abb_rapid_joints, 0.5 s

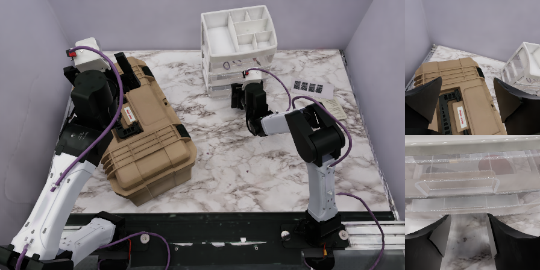R joints 24 123 64 40 15 4, 524 -121 40, 94 12 -33, 13 -99 0, 58. L joints -19 59 68 -15 -28 -14, 343 264 384, 98 16 -8, 17 -97 18, 87. Camera -165 41 952, 49 -1 -87, -2 -100 0
T_ROB_R: MoveAbsJ [23.8,122.6,63.6,40.1,15.4,4.3], vmax, fine, tool0;
T_ROB_R: g_MoveTo 57.7;
T_ROB_L: MoveAbsJ [-19.0,58.8,68.5,-14.8,-27.8,-13.5], vmax, fine, tool0;
T_ROB_L: g_MoveTo 87.0;

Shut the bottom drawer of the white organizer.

T_ROB_R: MoveAbsJ [23.6,123.4,67.4,39.1,12.9,2.8], vmax, fine, tool0;
T_ROB_R: g_MoveTo 58.1;
